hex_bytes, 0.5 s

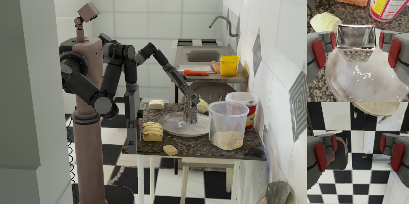R -81 702 1363, 3 100 0, -12 1 -99, 104. L 238 696 1953, 59 79 17, 28 0 -96, 105. Camera 843, 0 34 94, 100 0 0

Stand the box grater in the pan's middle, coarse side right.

80080080080080080000088B7874F5503824BB8010
